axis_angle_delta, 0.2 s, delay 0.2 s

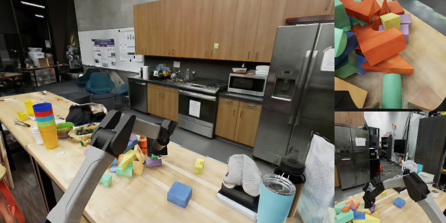R 566 39 27, 52 56 -65, 67 -74 -10, 48. Camera -136 -382 556, 85 42 -33, 45 -89 1

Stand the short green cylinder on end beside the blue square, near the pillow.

position: 0.0 0.3 -0.5; rotation: 0.17 0.94 0.31 0.6; gripper: 4.8
